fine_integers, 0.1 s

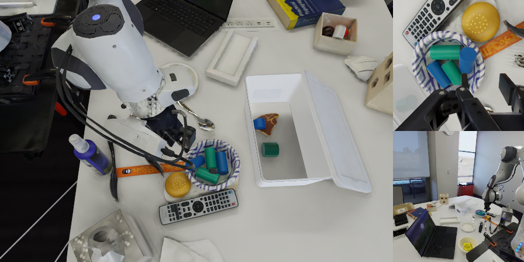R 510 -305 126, 25 -14 -96, -81 51 -29, 43. Camera 537 -553 689, 3 45 -89, 100 -6 0
51023,-30498,12617,-14394,25930,-3744,4277

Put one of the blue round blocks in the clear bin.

52040,-32489,12216,-14359,25870,-4129,4310
